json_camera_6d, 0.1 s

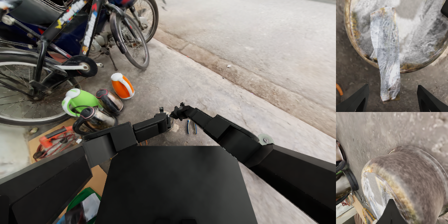R 19 26 740, -69 18 70, 63 61 47, 0. L -35 100 675, 1 39 92, 100 -8 2, 59. Base. Camera 752, -1 -49 -87
{"right": {"position": [0.019, 0.026, 0.740], "rotation": [0.347, -0.771, 0.535, 0.633, 0.613, 0.472], "gripper": 0.000}, "left": {"position": [-0.035, 0.100, 0.675], "rotation": [-0.078, -0.918, 0.389, 0.997, -0.077, 0.020], "gripper": 0.059}, "base": [0.000, 0.000, 0.000]}

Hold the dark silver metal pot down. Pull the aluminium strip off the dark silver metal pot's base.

{"right": {"position": [0.020, 0.026, 0.740], "rotation": [0.346, -0.771, 0.534, 0.633, 0.612, 0.473], "gripper": 0.000}, "left": {"position": [-0.037, 0.108, 0.681], "rotation": [-0.081, -0.915, 0.395, 0.997, -0.076, 0.027], "gripper": 0.062}, "base": [0.000, 0.000, 0.000]}
